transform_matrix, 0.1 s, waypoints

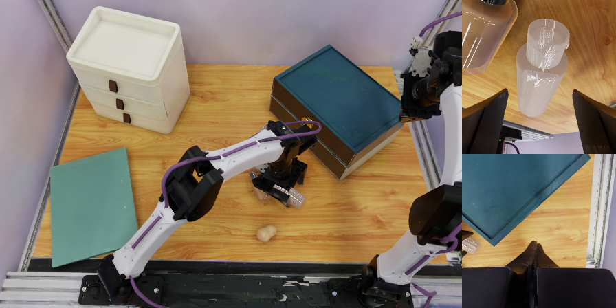R 363 -370 267, 48 -3 -88, -6 -100 0, 0. L 268 -132 30, -4 -11 -99, 85 -52 2, 73. Camera -155 30 960, 51 1 -86, 2 -100 0
right matrix: 0.877 -0.065 0.476 0.363 -0.058 -0.998 -0.028 -0.370 0.476 -0.003 -0.879 0.267; gripper: 0.000
left matrix: 0.519 0.854 -0.042 0.268 0.847 -0.520 -0.110 -0.132 -0.115 0.022 -0.993 0.030; gripper: 0.073

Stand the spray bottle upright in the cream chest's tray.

right matrix: 0.880 -0.059 0.471 0.363 -0.055 -0.998 -0.023 -0.370 0.471 -0.006 -0.882 0.267
left matrix: 0.517 0.854 -0.055 0.265 0.850 -0.520 -0.090 -0.129 -0.105 0.000 -0.994 0.016; gripper: 0.053
